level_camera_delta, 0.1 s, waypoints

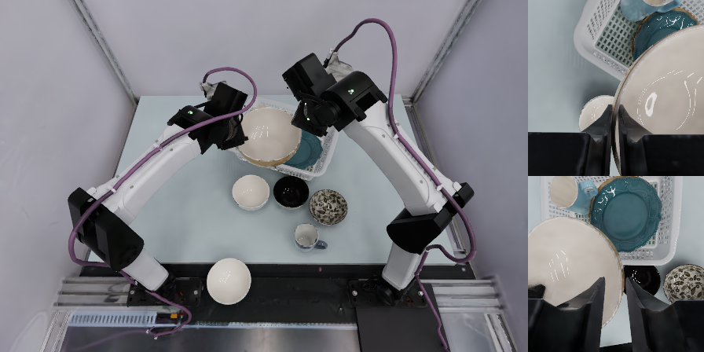R 93 532 465, 5 72 70, 91 25 -33, 23. L -90 617 485, 5 73 68, 96 -22 17, 6. Camera 856, -2 86 51, 100 2 0

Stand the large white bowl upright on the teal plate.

R499502501499501500499 L500497499501500498494
